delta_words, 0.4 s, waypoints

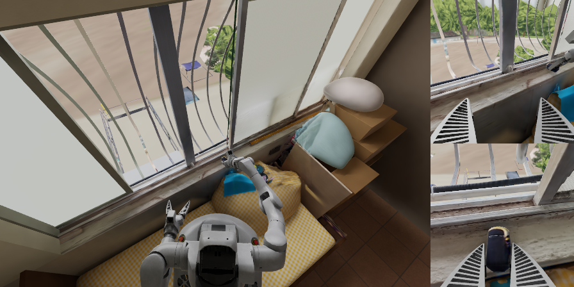R 71 1248 842, -25 77 58, 92 0 39, 43. L -247 1139 449, 3 38 92, 100 -1 -2, 119. Camera 1675, -1 77 64, 100 1 0

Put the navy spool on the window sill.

R left 3 down 8 away 1 tipaway 0 close 4
